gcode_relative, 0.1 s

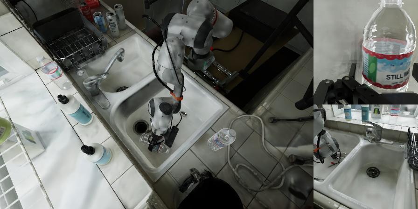R 631 272 -227, 34 14 -93, 86 37 37, 86. Camera 737 434 723, -28 -36 -89, -78 62 0

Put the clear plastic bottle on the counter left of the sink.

G91 G1 X0.0 Y0.0 Z0.0 A0.0 B0.0 C0.0 S46.0
